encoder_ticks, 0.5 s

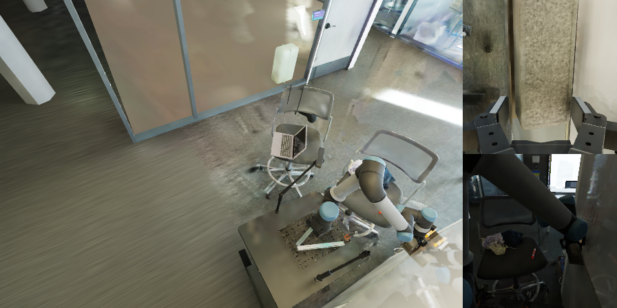R joints -236 -78 117 -142 -99 -58, 384 -402 176, 0 -27 -96, 1 -96 27, 57. Camera -904 -302 1730, 29 56 -78, 88 -47 0
-642,1166,3376,433,927,1388,57

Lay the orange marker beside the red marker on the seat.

-621,1119,3386,467,922,1408,57
